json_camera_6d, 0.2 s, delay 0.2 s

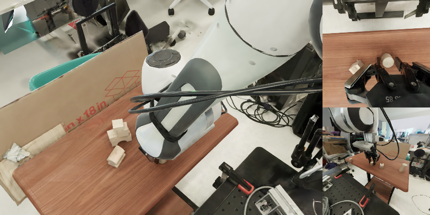R 2 130 833, 0 66 75, -73 51 -45, 45. Camera 736, 0 -66 -75
{"arm": {"position": [0.002, 0.130, 0.833], "rotation": [0.679, 0.551, -0.485, -0.734, 0.506, -0.453], "gripper": 0.045}}

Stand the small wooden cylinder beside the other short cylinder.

{"arm": {"position": [0.003, 0.126, 0.826], "rotation": [0.679, 0.551, -0.485, -0.734, 0.506, -0.453], "gripper": 0.058}}
